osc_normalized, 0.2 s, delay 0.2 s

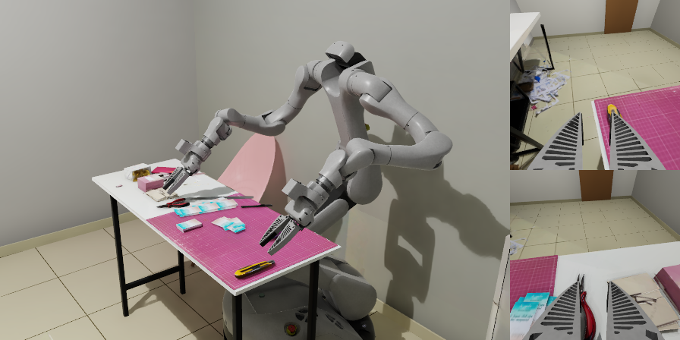R 659 -220 66, 72 10 -69, 14 -99 0, 47. L 486 467 119, 74 6 -66, 9 -100 0, 47. Camera 982 1679 841, -33 -88 -34, -94 35 0

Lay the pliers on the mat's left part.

[-0.009, 0.055, -0.012, -0.002, -0.016, -0.009, 0.22, 0.000, 0.000, 0.000, 0.000, 0.000, 0.000, 0.20]
